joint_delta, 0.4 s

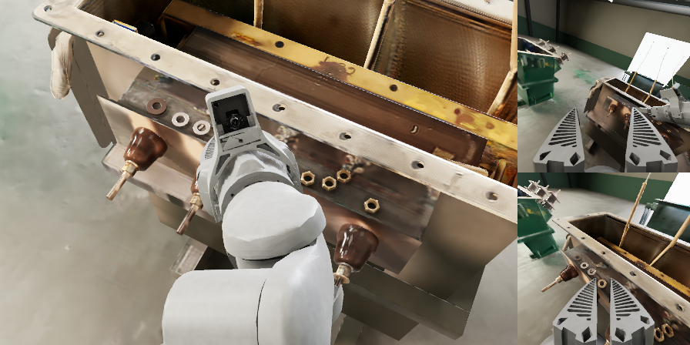R joints -67 24 -22 -109 -52 -70 30, 600 28 849, 69 21 -69, 37 -93 8, 28. L joints 141 -18 -9 -168 -17 32 -11, 353 263 976, 93 0 -37, 13 -94 32, 119. Camera 246 -39 1433, 47 5 -88, 10 -100 0

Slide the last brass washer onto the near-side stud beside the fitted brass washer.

R528516531517584469439501 L500500500500500500500499
